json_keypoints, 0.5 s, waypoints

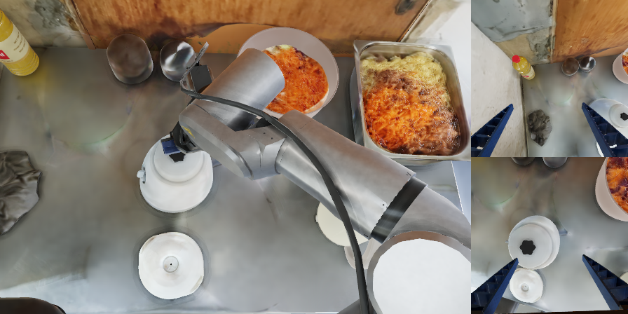R 416 -183 243, 24 16 -96, 29 -95 -9, 101. L 537 219 506, 57 -8 -82, -14 -99 0, 101. Camera 156 -211 873, 35 -5 -94, -1 -100 5
{"right": {"points": [388.0, -202.5, 357.5, 398.9, -125.2, 248.1, 433.7, -240.5, 237.0]}, "left": {"points": [468.8, 228.5, 604.5, 528.9, 158.9, 506.5, 545.7, 278.7, 506.4]}}

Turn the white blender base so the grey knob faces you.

{"right": {"points": [391.8, -134.7, 328.9, 400.2, -69.0, 212.0, 432.4, -185.6, 211.4]}}
